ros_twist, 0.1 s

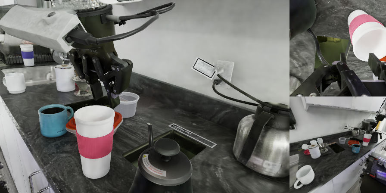R 277 -252 215, 30 5 -95, 8 99 7, 44. Camera 12 -492 351, 82 46 -34, 51 -86 6

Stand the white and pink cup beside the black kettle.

twist: {linear: {x: 0.002, y: 0.001, z: -0.004}, angular: {x: 0.00, y: 0.00, z: 0.00}}
gripper: {position: 0.044}
